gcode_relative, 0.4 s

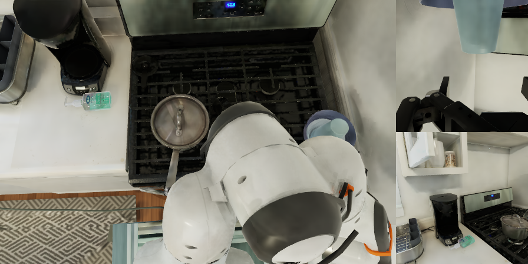R 289 -435 230, 94 -33 -3, 33 94 1, 87. Camera 102 -12 971, 32 -1 -95, -3 -100 0

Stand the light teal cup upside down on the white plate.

G91 G1 X-0.3 Y0.6 Z0.4 A0.0 B-0.1 C0.2 S87.5
